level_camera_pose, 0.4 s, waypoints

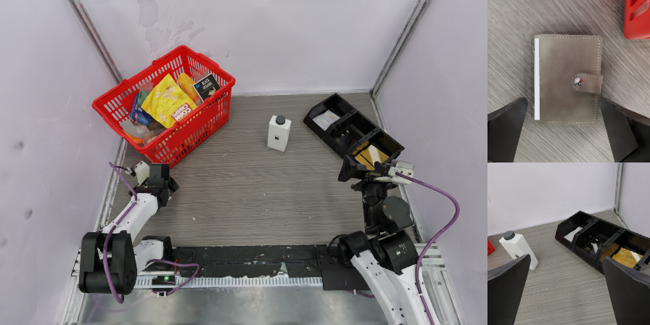R 314 657 377, 11 -9 99, 98 19 -9, 87. L -352 916 397, -48 75 45, 69 1 72, 87. Camera 952, -3 86 50, 100 3 0
R579664344511491599598519491087 L412729349452575545569501572087

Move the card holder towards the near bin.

L412732350453575546571501570087
